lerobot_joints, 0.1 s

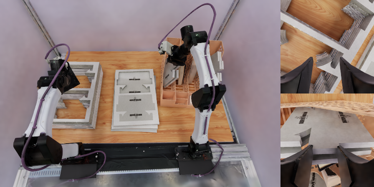R joints 8 122 139 -84 -18 -74, 458 -224 242, 32 36 -88, 95 -13 30, 40. L joints 3 75 72 -46 -10 -24, 334 334 218, 62 20 -76, 45 -88 15, 40. Camera -139 5 936, 49 -3 -87, -4 -100 2
{"right_j1.pos": 7.6, "right_j2.pos": 122.3, "right_j3.pos": 139.3, "right_j4.pos": -83.6, "right_j5.pos": -18.5, "right_j6.pos": -74.2, "right_grip.pos": 48, "left_j1.pos": 2.6, "left_j2.pos": 75.3, "left_j3.pos": 72.4, "left_j4.pos": -46.4, "left_j5.pos": -9.6, "left_j6.pos": -24.1, "left_grip.pos": 47}

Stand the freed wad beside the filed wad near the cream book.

{"right_j1.pos": 7.7, "right_j2.pos": 122.1, "right_j3.pos": 138.9, "right_j4.pos": -84.4, "right_j5.pos": -19.0, "right_j6.pos": -74.1, "right_grip.pos": 36, "left_j1.pos": 2.6, "left_j2.pos": 75.3, "left_j3.pos": 72.4, "left_j4.pos": -46.4, "left_j5.pos": -9.6, "left_j6.pos": -24.1, "left_grip.pos": 47}
